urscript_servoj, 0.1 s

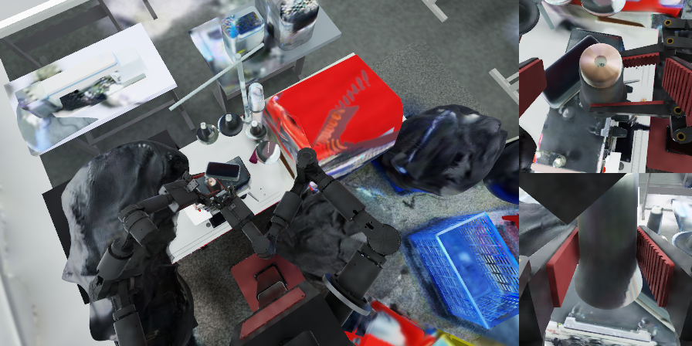R joints -13 78 19 -112 5 110 92, 520 -31 390, 93 14 -33, 15 -99 0, 43. L joints 5 73 -53 -74 -78 82 7, 521 -26 442, 11 -63 -77, -99 -17 1, 86. Camera 231 -78 1467, 21 -13 -97, -51 -86 0
servoj([-0.2233, 1.3659, 0.3320, -1.9476, 0.0807, 1.9247, 1.6009]) # right
rq_move(127) # right
servoj([0.0843, 1.2713, -0.9283, -1.3000, -1.3561, 1.4316, 0.1143]) # left
rq_move(0) # left

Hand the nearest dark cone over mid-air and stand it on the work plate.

rq_move(177) # right
rq_move(5) # left
